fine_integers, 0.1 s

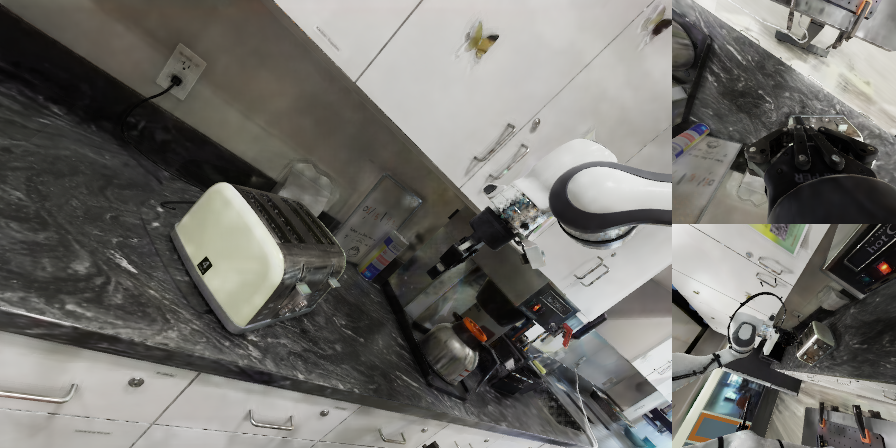R 444 -33 293, 10 -3 -99, -26 96 -6, 0. Camera 177 608 413, 63 -73 -27, -44 -62 66
44400,-3335,29319,-4117,30219,-726,22

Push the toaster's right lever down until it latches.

48765,1673,25123,-4222,29543,-18,1
